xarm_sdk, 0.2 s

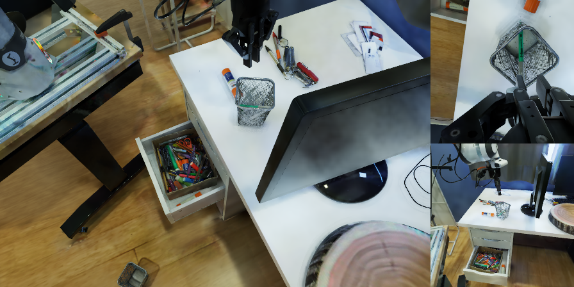R 460 345 214, 20 -4 -98, 15 99 -1, 20. Camera 692 -46 666, -30 35 -89, 75 66 0
arm.set_servo_cartesian([459.7, 345.3, 214.0, -179.3, 11.7, 171.6])
arm.set_gripper_position(195)

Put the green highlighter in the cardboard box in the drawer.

arm.set_servo_cartesian([467.7, 352.3, 193.7, -179.7, 12.4, 171.6])
arm.set_gripper_position(198)
